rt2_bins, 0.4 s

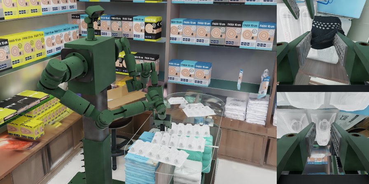R 487 82 28, -10 70 -71, -99 -14 0, 26. L 434 128 74, 13 -4 -99, -98 -12 -12, 37. Base. Camera 841 -1479 858, -30 89 -34, 95 32 0

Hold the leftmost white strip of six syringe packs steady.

0 128 128 128 128 128 128 193 147 131 127 128 125 128 163 128 128 128
